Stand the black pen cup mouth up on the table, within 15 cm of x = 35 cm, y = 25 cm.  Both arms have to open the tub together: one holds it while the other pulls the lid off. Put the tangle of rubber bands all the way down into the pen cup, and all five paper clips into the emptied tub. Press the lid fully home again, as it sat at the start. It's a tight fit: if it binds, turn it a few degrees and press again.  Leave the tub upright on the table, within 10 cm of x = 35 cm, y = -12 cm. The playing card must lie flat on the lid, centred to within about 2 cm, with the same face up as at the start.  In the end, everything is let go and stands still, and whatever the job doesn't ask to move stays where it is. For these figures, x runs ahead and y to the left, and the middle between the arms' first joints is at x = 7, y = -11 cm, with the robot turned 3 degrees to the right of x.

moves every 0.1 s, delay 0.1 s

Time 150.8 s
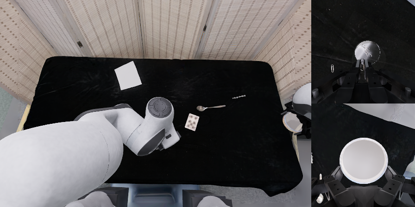C566 R633665303500600499528499404081e568544222 L499690296500600499415500447007e445546234

L496498500
hold
hold
L502501500
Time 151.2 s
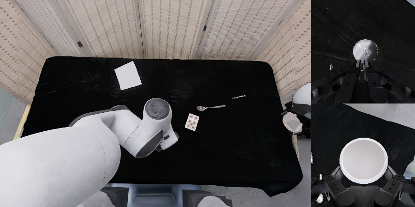C566 R633665303500600499528499404081e568544222 L498689296500600501416500446007e445545232

L502501500
L502501500
L502501500
L502501500
L502501500
L502501500
L502501500
L502501500
L502501500
L502501500
L502501501
L502501501
L502501501
L502501500
L501502500
L501501500
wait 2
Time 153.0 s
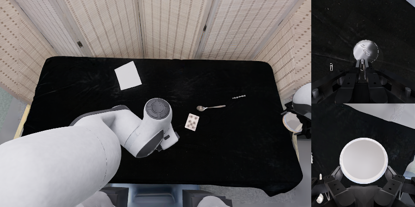C566 R633665303500600499528499404081e568544222 L498689296500600500416500446007e445545233

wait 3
L495505496
L492509492
L492519492
L492527493
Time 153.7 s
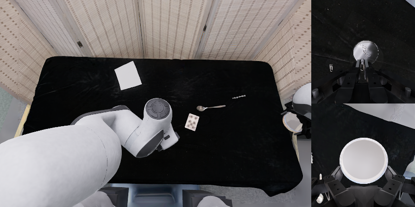C566 R633665303500600499528499404081e568544222 L498691295501600500416500446007e445546235

L493533495
L494536498
L495532499
L496526500
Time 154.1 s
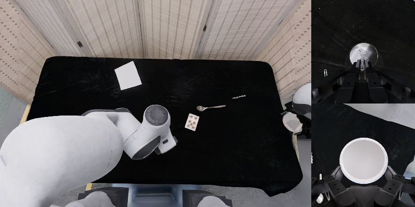C566 R633665303500600499528499404081e568544222 L497699294500600500415500448007e446548242

L498516501
L500507502
L501501503501499501514
L501498502502499501511
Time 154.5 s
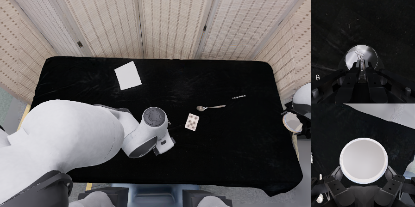C566 R633665303500600499528499404081e568544222 L496704293501600498415500447007e447550249

L500498502502499501511
hold
hold
hold
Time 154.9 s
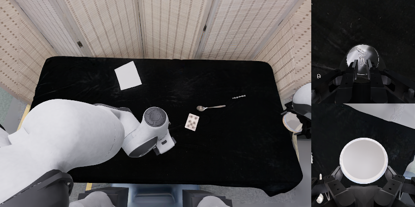C566 R633665303500600499528499404081e568544222 L497703294500600499416500446018e447550249

hold
hold
hold
hold
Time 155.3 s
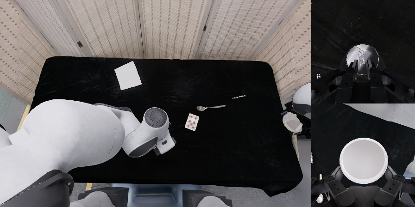C566 R633665303500600499528499404081e568544222 L497703294500600500416500446018e447549247

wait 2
L499491500
L499483500
L500468501
L499455501
L504456512500503501515
L508462524500504501515
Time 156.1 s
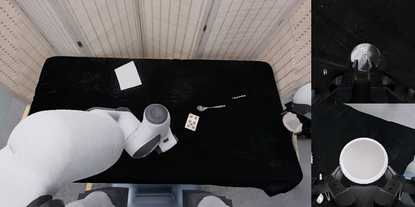C566 R633665303500600499528499404081e568544222 L499695295501600500416501446020e446547241

L507477521499503501513
L513492526497503500500
L517503529496504500500
L522509536496505500500
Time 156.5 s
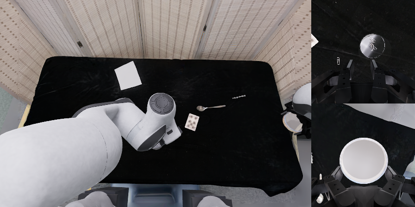C566 R633665303500600499528499404081e568544222 L501686303499600504415502448033e445546238

L526516540495504499500
L528522543494503499500
L525524538494502499500
L520531529494501499500
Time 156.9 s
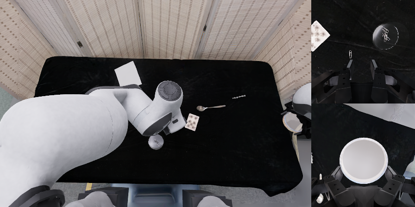C566 R633665303500600499528499404081e568544222 L508688315500600504412502452033e446550248

L516534520495501500500
L513534512496501500500
L512530508496501500500
L511524506
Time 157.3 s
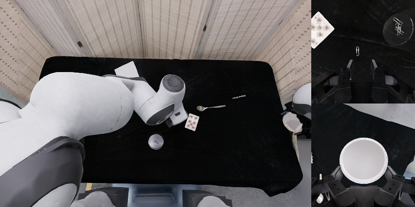C566 R633665303500600499528499404081e568544222 L510695321499600501412500453033e448555259

L510520505
L508517504
L507517503
L507517503
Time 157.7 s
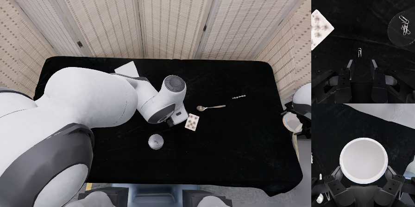C566 R633665303500600499528499404081e568544222 L511699322499600500412499453033e449558263

L507517502
L507516502
L507514502
L506511502
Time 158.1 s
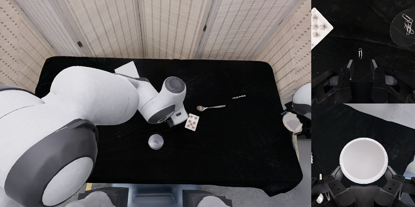C566 R633665303500600499528499404081e568544222 L512702322499600500412499453033e450559265

L506509501
L505507501
L505507501
L505507501
L505507500
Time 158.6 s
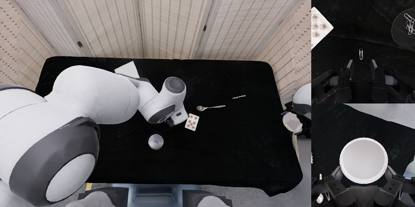C566 R633665303500600499528499404081e568544222 L512703322499600500412499453033e450560266

L504506500
L502504500
hold
hold
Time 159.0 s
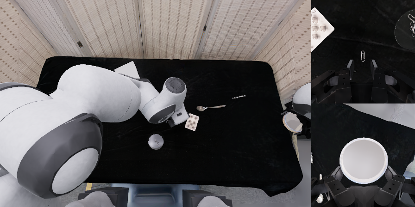C566 R633665303500600499528499404081e568544222 L513705322500600499412499453033e451561268

L499497501
L499497500
L499497500
L498498499
L498498499
L498498499
L498498499
L498498499
L498498499
L498498499
L498498499
L498498499
L498499498
L498499498
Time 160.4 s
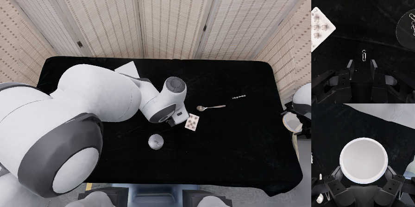C566 R633665303500600499528499404081e568544222 L513704323500600499412500453033e451561268

L498500498
L498500498
L499502498
L500503497
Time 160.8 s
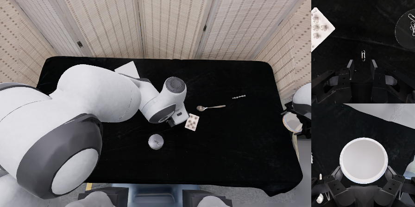C566 R633665303500600499528499404081e568544222 L513704322500600499412500453033e451561268

L501506496
L502507496
L503508496
L504510496501499499500
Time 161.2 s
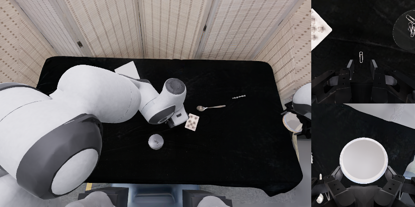C566 R633665303500600499528499404081e568544222 L512705321499600499412499453033e451561267

L506511496
L506512497501498499500
L507513497
L507514499
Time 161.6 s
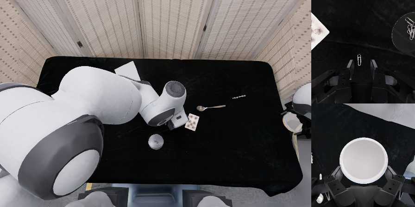C566 R633665303500600499528499404081e568544222 L512706319498600499412498452033e451561267

L507514500
L507515501
L507516502
L507516502
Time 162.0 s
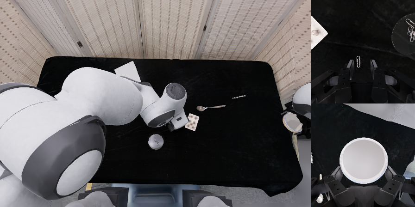C566 R633665303500600499528499404081e568544222 L512708319498600500412498452033e452562268

L508516502
L508516502
L508516503
L508516503
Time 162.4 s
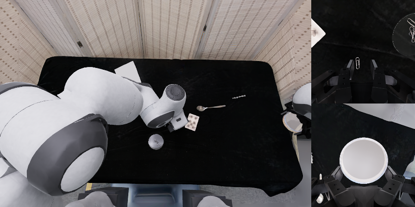C566 R633665303500600499528499404081e568544222 L512709319498600500412498452033e453562269

L509516503
L509516504
L509516504
L509516504
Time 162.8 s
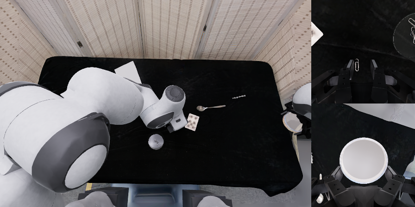C566 R633665303500600499528499404081e568544222 L512711318498600500412498452033e453563269

L509517505
L509519504
L509520504
L508522504
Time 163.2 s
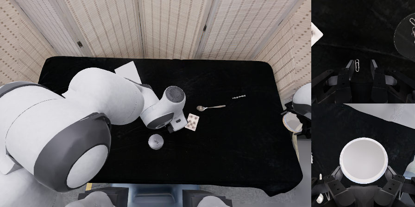C566 R633665303500600499528499404081e568544222 L512711318498600501412499452033e453563269

L500500500500500500500
hold
hold
hold
L501502500500500500485
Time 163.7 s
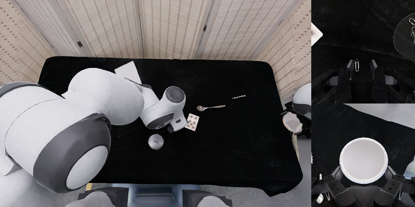C566 R633665303500600499528499404081e568544222 L512711318498600501412499452033e453563269

L501503500500500500485
L501503500500500500469
L500504500500500500482
L500504500499500500484
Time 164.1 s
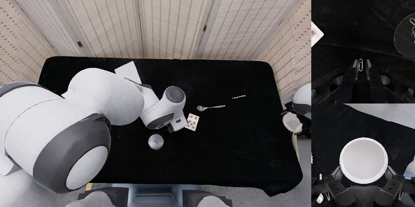C566 R633665303500600499528499404081e568544222 L512711319498600501412499452007e453563269

L500504500499500500493
L500498500499500500493
L500492500499500500493
L497468495
L494444491
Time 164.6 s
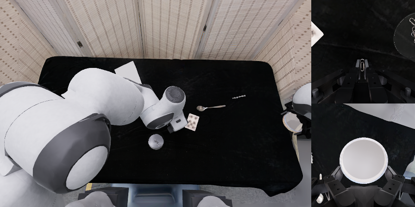C566 R633665303500600499528499404081e568544222 L511710318498600501412498452007e452561267

L494433489
L491432489
L481451478
L475472466
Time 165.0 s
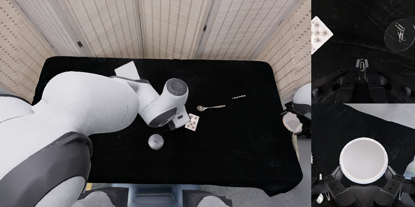C566 R633665303500600499528499404081e568544222 L511693317498600501413499452007e449554257

L470489457
L474497461
L477498467
L482496474
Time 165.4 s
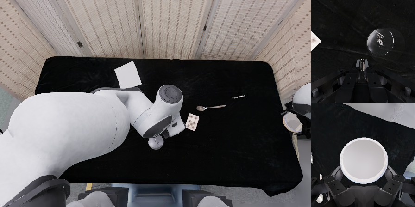C566 R633665303500600499528499404081e568544222 L503692305496600499412497452007e447549246

L485495478
L487494482
L489494485
L491494489
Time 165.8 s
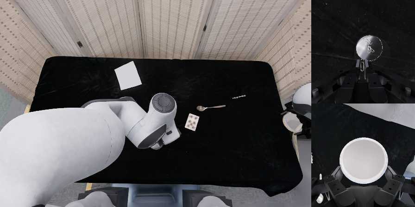C566 R633665303500600499528499404081e568544222 L499692299497600499413497452007e446547240

L493494491
L495495492
L495495492
L496496492
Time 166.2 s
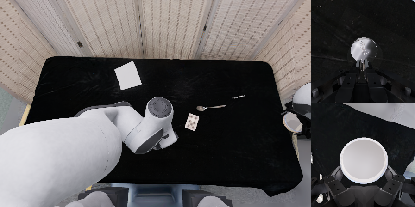C566 R633665303500600499528499404081e568544222 L496691296497600499413497452007e445546236

L497495494
L499495496
L500495498
L502495500
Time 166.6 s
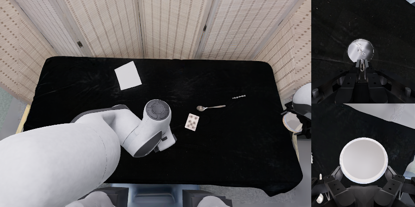C566 R633665303500600499528499404081e568544222 L495691295497600499413497452007e445546234

L502496500
L501496500
L500497500
L498499501
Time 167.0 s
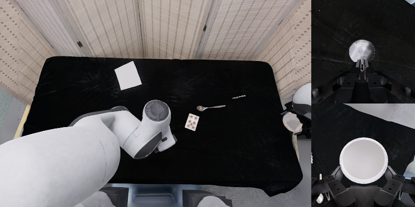C566 R633665303500600499528499404081e568544222 L496690295498600500412499452007e445545233

hold
hold
hold
hold
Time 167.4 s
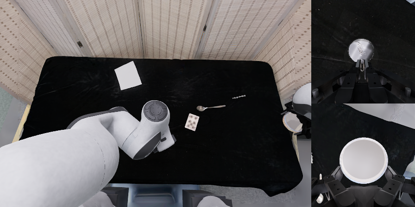C566 R633665303500600499528499404081e568544222 L495690295498600501412499452007e445545232

L502501500
L502501500
L502501500
L502501500
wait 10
L502505500
L502508500
L503517499
L502524499
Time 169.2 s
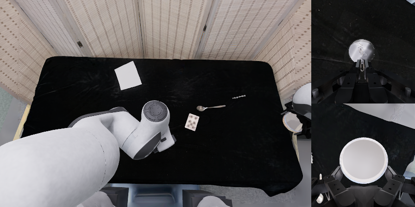C566 R633665303500600499528499404081e568544222 L496691295499600500412499453007e445546234

L502530499
L500533499
L499529500
L499523502
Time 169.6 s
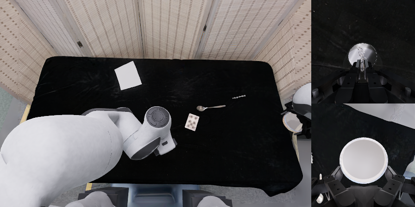C566 R633665303500600499528499404081e568544222 L497700293499600501412499453007e446548243

L499514504
L499506504
L499501504502499501514
L499499504502500501511
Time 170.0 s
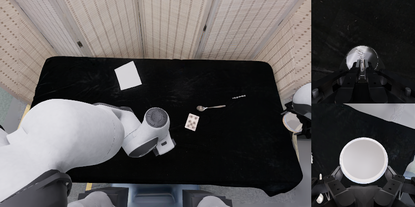C566 R633665303500600499528499404081e568544222 L497703293500600499412499453007e446550249

L498499503502500502511
L498499503
L498499502
L498499501
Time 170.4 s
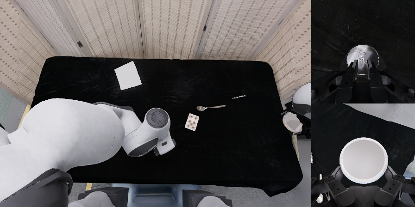C566 R633665303500600499528499404081e568544222 L497703294499600500412499453018e447550249

L498499501
L498499500
L498499500
L498499500
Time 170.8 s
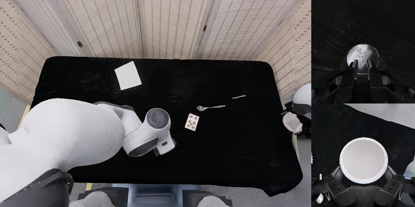C566 R633665303500600499528499404081e568544222 L497703294498600500412499453018e447550249

hold
hold
L500490500
L500481500
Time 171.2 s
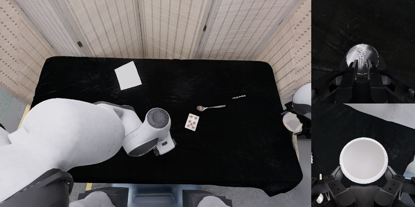C566 R633665303500600499528499404081e568544222 L497703294498600500412498453018e447550248

L501466501
L502453501501502499500
L508454507502508499500
L513461512502514500500
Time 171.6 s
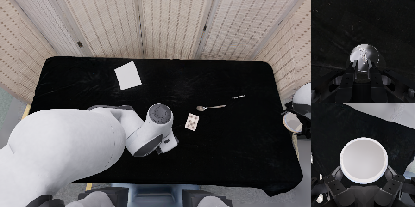C566 R633665303500600499528499404081e568544222 L499694294498600499412498453018e446547241

L523477517501520500500
L534491520499523499500
L529501515498518498500
L534509516496520498500
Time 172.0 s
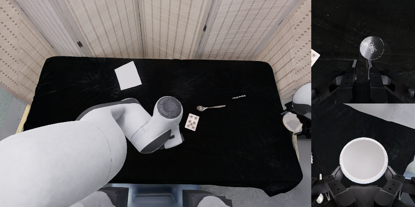C566 R633665303500600499528499404081e568544222 L506686300497600504405498470018e446546237

L538513517495523498500
L532512514495519498500
L537511516495520498500
L541511518496522498500
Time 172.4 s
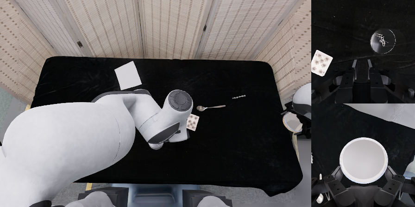C566 R633665303500600499528499404081e568544222 L513687305498600503401498488018e448549245

L534509513497519499500
L538510515497519498500
L540511517496521498500
L533511515497518498500
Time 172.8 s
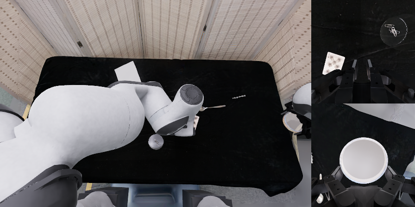C566 R633665303500600499528499404081e568544222 L523688310498600503400498506018e450553254

L536515517497517499540
L539519519497516499540
L536519517497514499540
L537521517496513498540
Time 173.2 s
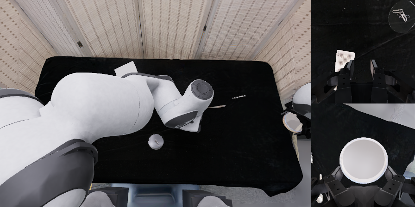C566 R633665303500600499528499404081e568544222 L532691315498600503402498520045e453558262

L534522516496511498530
L531521515497510498518
L528519513498509499506
L525516511498508499500
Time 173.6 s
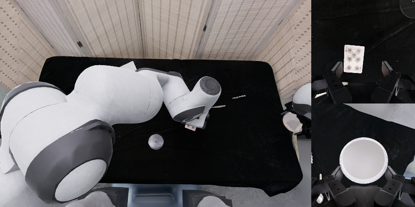C566 R633665303500600499528499404081e568544222 L539695319499600502404498528075e457564269

L521513508498507499500
L518510507498506499500
L516508506498506498500
L515508506498506498500
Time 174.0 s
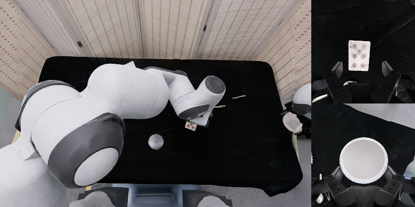C566 R633665303500600499528499404081e568544222 L543698321499600501405498531075e460568272

L514508505498506498500
L514508505498505499500
L512507503499505499500
L511506502499504499500
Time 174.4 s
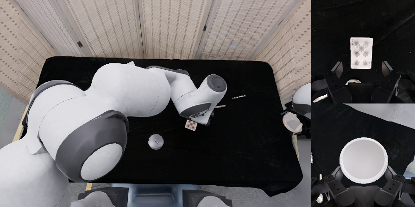C566 R633665303500600499528499404081e568544222 L545699323499600501406498534075e461570274

L509505501499504498500
L507504500498503498500
L506504500498503498500
L506503500498503498500
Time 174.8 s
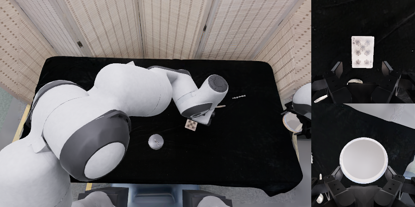C566 R633665303500600499528499404081e568544222 L546699323499600501406498535075e461571275

L506503500498502499500
L505503499
L504501498
L503500497
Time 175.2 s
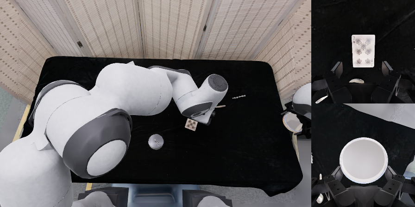C566 R633665303500600499528499404081e568544222 L547701324499600501407499537075e462572275

L502498497
L501498497
L500498497
L499498498
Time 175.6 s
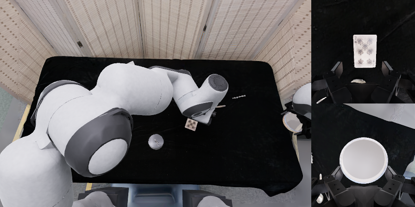C566 R633665303500600499528499404081e568544222 L548701323500600500407500537075e462573276

L498498499
L498498500
L498498500
L498498500
L498498500
L498498500
L498498500
L498498500
L498499500
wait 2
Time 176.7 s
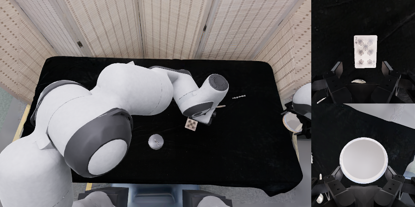C566 R633665303500600499528499404081e568544222 L548700323500600499407500536075e462573276

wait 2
L497504499
L496508498
L494515496
L493521494
L495519496
